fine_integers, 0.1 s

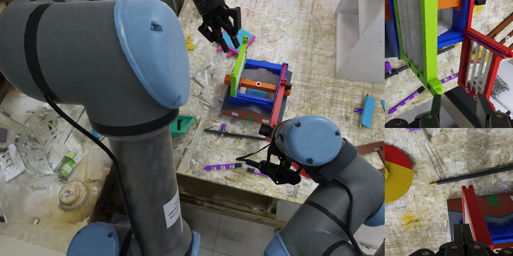R 365 -87 235, 37 1 -93, 15 99 7, 2. L 598 90 298, -41 -51 -75, -1 -82 57, 34. Camera 91 7 885, 36 21 -91, 23 -96 -13
36542,-8678,23546,2312,27512,541,207,59755,9010,29787,24922,-1834,-5261,3388

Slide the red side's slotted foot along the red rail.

36401,-8686,22654,2075,27413,461,195,60917,9526,28842,25303,-2268,-4913,3398
